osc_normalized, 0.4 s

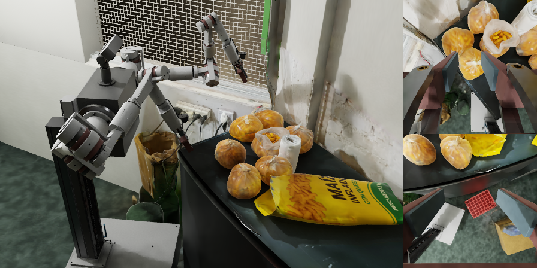R 361 -259 332, 41 13 -90, 37 -93 4, 73. L 552 305 325, 46 -1 -89, 1 -100 1, 33. Camera 538 -1500 1235, -9 82 -56, 99 10 0

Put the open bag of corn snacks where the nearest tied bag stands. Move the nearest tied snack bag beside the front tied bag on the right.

[0.265, 0.616, -0.221, -0.046, 0.111, 0.279, -0.52, 0.320, -0.174, -0.303, -0.011, 0.127, 0.040, 0.28]
